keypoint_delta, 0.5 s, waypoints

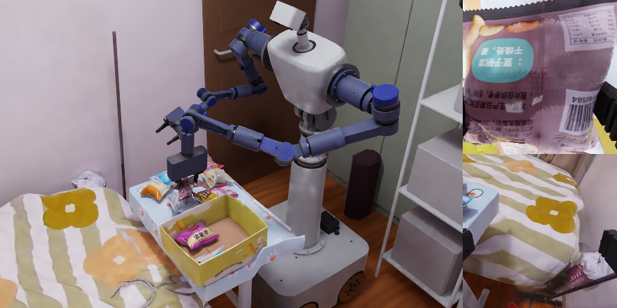R -312 1190 1882, -77 37 -52, -62 -28 73, 82. L -166 1124 1435, -6 100 7, 82 1 57, 63. Camera 1315, 0 56 83, 100 0 0

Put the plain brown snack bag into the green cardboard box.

R500500500500500500500500500 L553489446498500497506502501
